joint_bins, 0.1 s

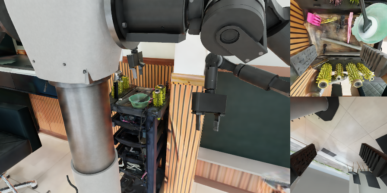R joints -56 42 40 -116 76 116 20, 238 -394 69, -42 -8 -90, 58 -79 -20, 80. L joints -139 -99 147 -77 -41 103 25, 560 65 158, 1 -14 -99, -100 -1 0, 80. Camera -393 -384 462, 85 35 -40, 38 -92 -1

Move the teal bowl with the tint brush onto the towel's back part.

133 147 120 130 120 134 126 255 128 128 128 128 128 128 128 255
